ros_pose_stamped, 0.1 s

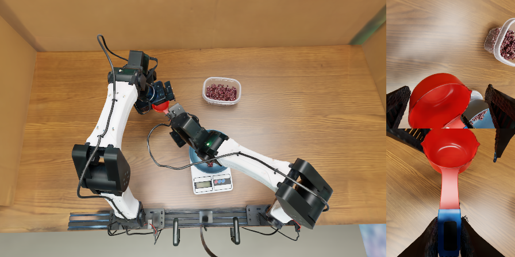R 318 97 143, 58 44 -68, 61 -79 1, 20. L 402 148 167, 18 -31 -93, 21 -91 35, 90. Camera 29 36 903, 34 0 -94, -3 -100 -1
right_pose: {position: {x: 0.3182, y: 0.0970, z: 0.1435}, orientation: {x: -0.868, y: -0.295, z: -0.379, w: 0.126}}
right_gripper: {position: 0.0203}
left_pose: {position: {x: 0.4022, y: 0.1484, z: 0.1666}, orientation: {x: 0.975, y: 0.120, z: 0.073, w: 0.170}}
left_gripper: {position: 0.0900}

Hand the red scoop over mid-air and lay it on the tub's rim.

right_pose: {position: {x: 0.3242, y: 0.1016, z: 0.1470}, orientation: {x: -0.865, y: -0.297, z: -0.383, w: 0.132}}
right_gripper: {position: 0.0134}
left_pose: {position: {x: 0.4029, y: 0.1535, z: 0.1672}, orientation: {x: 0.979, y: 0.110, z: 0.074, w: 0.158}}
left_gripper: {position: 0.0902}
